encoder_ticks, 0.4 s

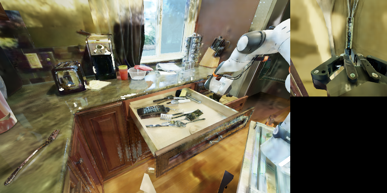R joints -50 59 0 -102 37 174 -144, 381 -517 -291, 18 -14 -97, -82 53 -23, 14. Camera 205 602 336, 62 -62 -48, -72 -70 -3
1476,2716,2052,889,2466,4025,412,14

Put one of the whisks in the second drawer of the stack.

1467,2740,2064,916,2469,4035,408,0
